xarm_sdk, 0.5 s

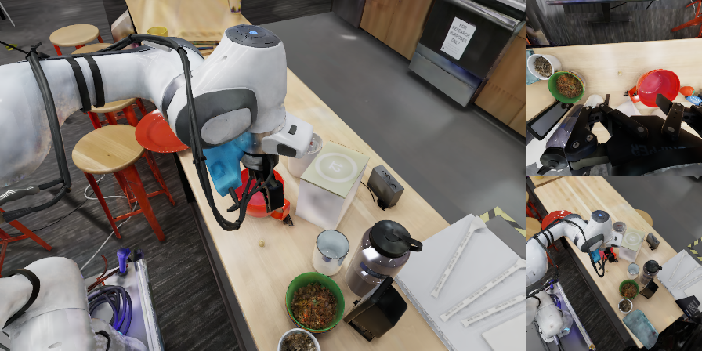R 423 68 192, 4 2 -100, 5 100 2, 88. Camera 250 -289 697, 29 60 -75, 90 -44 0
arm.set_servo_cartesian([423.2, 67.7, 192.0, 178.7, 2.2, 177.1])
arm.set_gripper_position(850)

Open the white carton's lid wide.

arm.set_servo_cartesian([454.0, 83.9, 199.6, 178.9, 1.0, 165.7])
